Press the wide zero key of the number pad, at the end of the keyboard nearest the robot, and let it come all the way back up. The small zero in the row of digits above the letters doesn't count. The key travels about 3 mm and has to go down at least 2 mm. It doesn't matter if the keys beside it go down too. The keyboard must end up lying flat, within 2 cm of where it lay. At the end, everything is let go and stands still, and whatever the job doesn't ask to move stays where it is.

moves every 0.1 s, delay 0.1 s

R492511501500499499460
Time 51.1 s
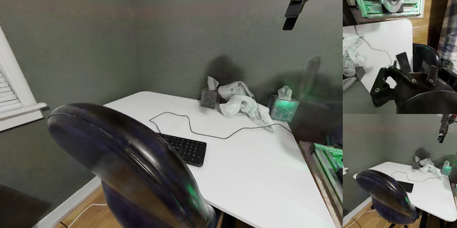C526 R567488349484598491440483422089e673432284

R485522501501498499460
R476533502501496499460
R470540503502496498460
R468543503502495498460
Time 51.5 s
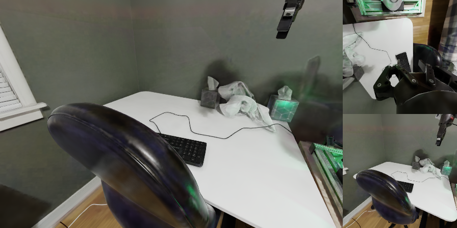C526 R562495349485599492441484420059e671430286

R474533503501496498460
R474533503501496499460
R473533504501496499460
R470537503501495499468
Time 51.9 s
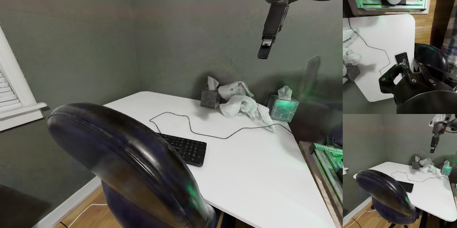C526 R555506350488599493444487418023e664426290

R475531502501496499477
R474533502501496499487
R473534502501495499500
R470538502501495500500
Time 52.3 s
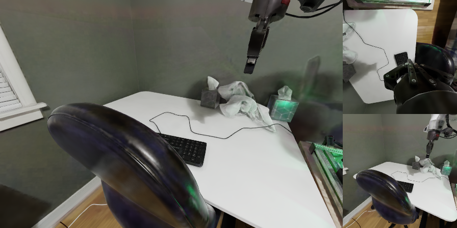C526 R549516351490599494447489416000e656423295

R475532502500496500500
R474534502500496499500
R473535502501496499500
R470538503501495499500
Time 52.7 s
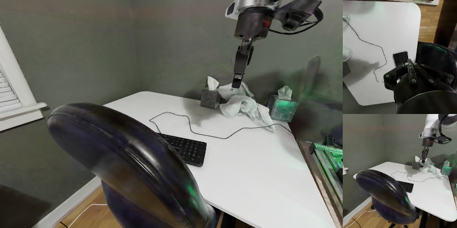C526 R543526351492600495450491414000e647420300

R474531502501496500500
R473533503500496499500
R471534504501496499500
R468537505501495499500
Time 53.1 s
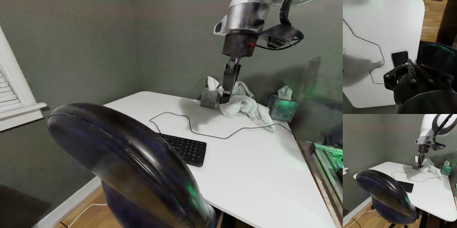C526 R537537351493600496453493412000e637418305

R471531505501496499500
R471533505501495499500
R470535506501495499500
R469539506501495499500
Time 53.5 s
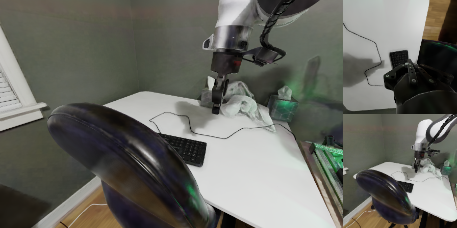C526 R531547351495600496456494411000e626419310

R473532506501496499500
R473535506502495498500
R472537507502495498500
R470541507503494498500
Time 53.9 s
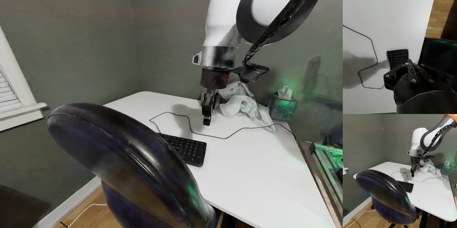C526 R525557351497600496459495409000e614421315

R474534507502496499500
R474537507502496499500
R474536507502496499500
R475534506502496499500
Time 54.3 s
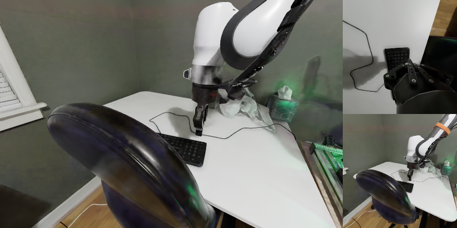C526 R520568351498600497463497407000e603425320

R477531505502497499500
R480525505502498500500
R482521505502498500500
R484516506
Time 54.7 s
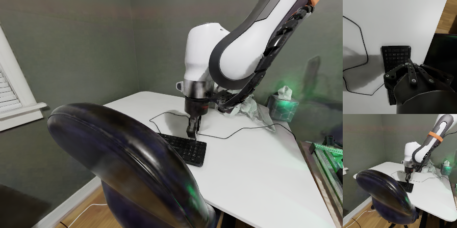C526 R517576352500600498466498406000e595429323

R486513505
R487511505
R488510505502499500500
R489510505
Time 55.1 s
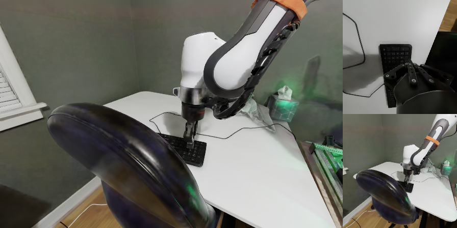C526 R515580352500600498467498406000e592432324

R489510505
R490509505
R491506505
R492503505
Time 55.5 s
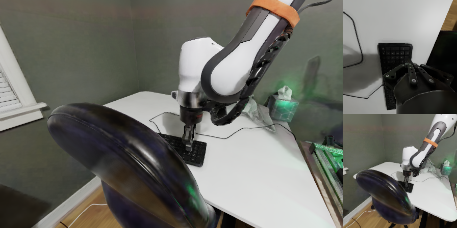C526 R514583352501600498468498405000e590433325

R492501505
R493499504
R494499504
R497500503
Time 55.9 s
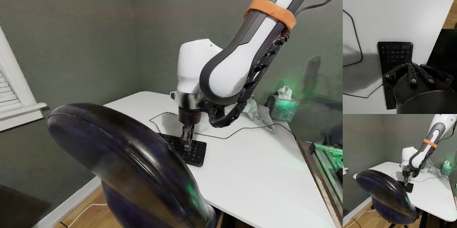C526 R512583352500600499468499405000e589434325

R499501502
hold
hold
hold
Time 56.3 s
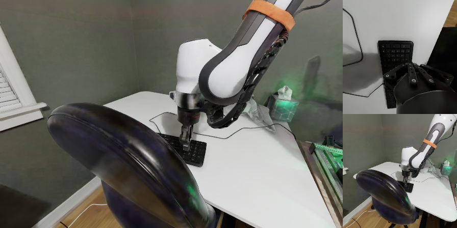C526 R512583353500600499467499406000e588434326

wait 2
R499502500
R498505500
R498507500
R497509500
R497510500
R497509500
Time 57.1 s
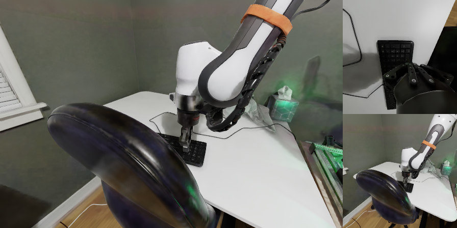C526 R511585353500600499467499405000e587435326

R498510500
R498510500
R498509500
R499509501
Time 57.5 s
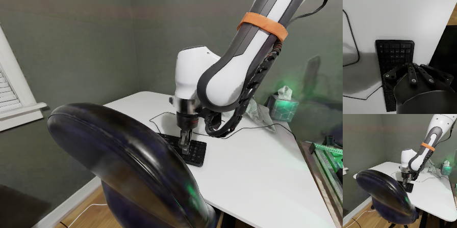C526 R511588353500600499467499405000e585437327

R499510501
R499509501
R499510500
R499510500
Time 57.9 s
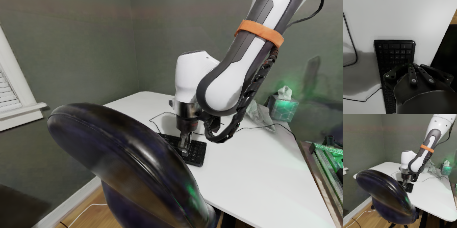C526 R511590353500600499467499405000e584438327

R499509500
R499509500
R499510501
R500500500
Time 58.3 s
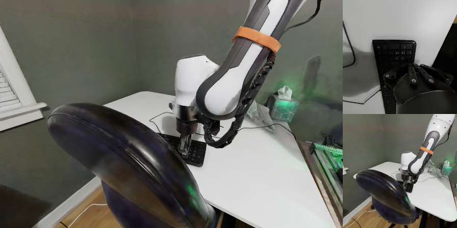C526 R511592353500600499467499405000e583439328

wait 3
R500490500
R500480500
R501463500500500500540
R503447499500500499540
R506437498499500499540
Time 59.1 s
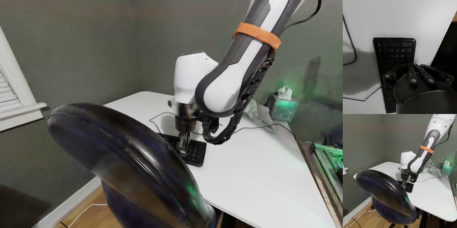C526 R509587354499600500467500405011e585437326

R507433496499500499540
R509442495499500499540
R512453493499500498540
R513471492498500498540
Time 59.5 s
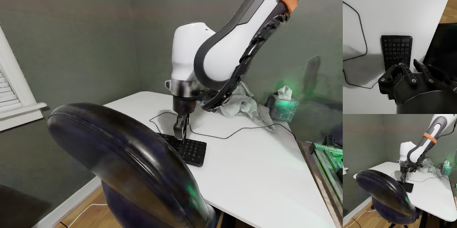C526 R508571355499600501467501405045e592431323

R513484491498500498540
R513493491498500498535
R513496491498500498527
R512496491498500499518
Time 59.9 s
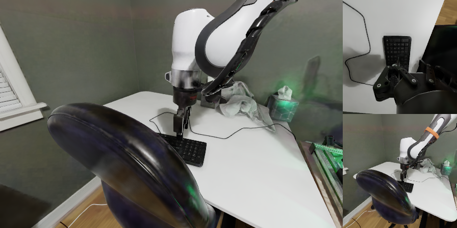C526 R508568355499600501467501405079e596429322

R511496492498500499509
R509495492
R506494494
R504495496
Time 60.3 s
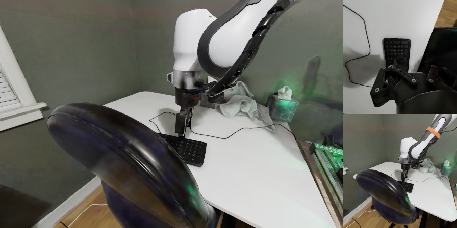C526 R510568353500600500467500405089e597428322

R502497499
hold
R500502502
R499502502
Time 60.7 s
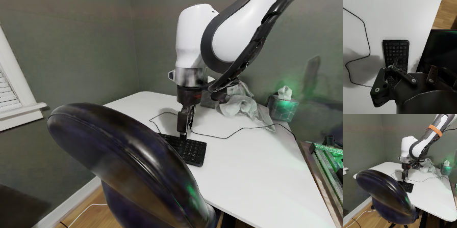C526 R511566352500600500466500406089e598427321

R498502502
R498502501
R497502501
R497502500
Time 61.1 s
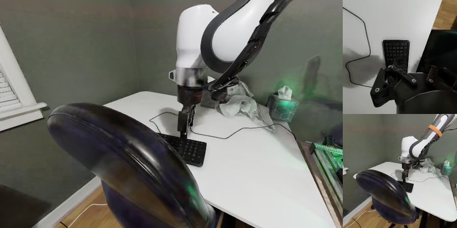C526 R512566353500600499467499406089e598427321

R497502500
R497502501
R498502501
R498502501
R498502501
R497501501
R497501502
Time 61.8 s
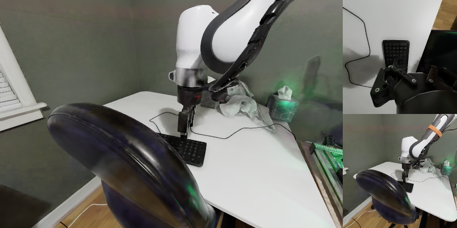C526 R512567352500600499467499405089e598428321

R497500502
R498500501
hold
hold
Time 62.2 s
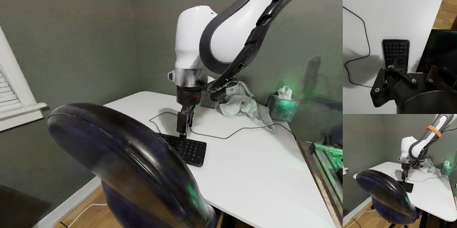C526 R511567353500600499467499405089e598428321

hold
hold
hold
hold
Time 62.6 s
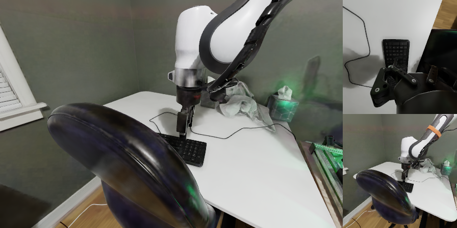C526 R511567353500600499467499405089e598428321

hold
hold
hold
hold
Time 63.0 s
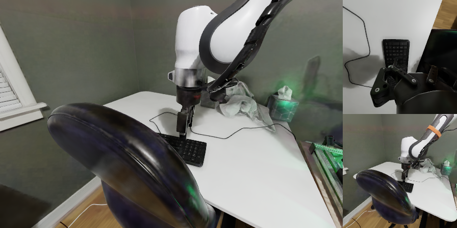C526 R511567353500600499467499405089e598428321

hold
hold
hold
hold
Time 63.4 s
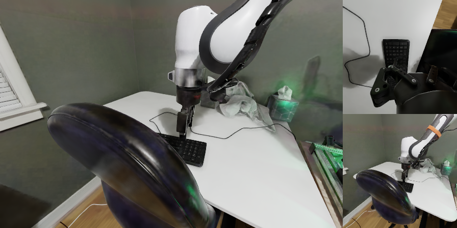C526 R511567353500600499467499405089e598428321

done
